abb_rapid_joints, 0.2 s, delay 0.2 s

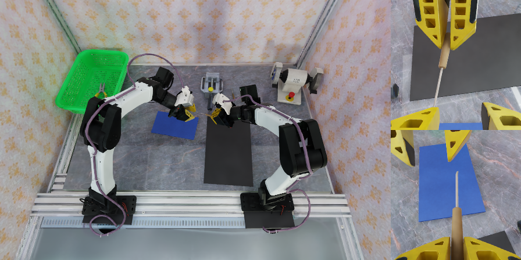R joints 12 91 50 -13 -45 -41, 332 -112 125, 26 78 -56, 94 -35 -5, 8. L joints -24 118 90 -41 54 65, 339 -23 141, -19 -82 -55, -97 23 -1, 30. Camera -187 -30 928, 49 0 -87, -2 -100 -1
T_ROB_R: MoveAbsJ [12.5,90.6,50.5,-12.8,-45.2,-40.8], vmax, fine, tool0;
T_ROB_R: g_MoveTo 7.7;
T_ROB_L: MoveAbsJ [-23.9,117.5,90.2,-40.9,54.4,65.5], vmax, fine, tool0;
T_ROB_L: g_MoveTo 29.9;

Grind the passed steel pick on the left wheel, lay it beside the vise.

T_ROB_R: MoveAbsJ [-3.8,80.2,42.1,-9.2,-41.5,-34.3], vmax, fine, tool0;
T_ROB_R: g_MoveTo 0.0;
T_ROB_L: MoveAbsJ [-20.3,82.7,50.8,-11.0,39.5,31.3], vmax, fine, tool0;
T_ROB_L: g_MoveTo 30.2;
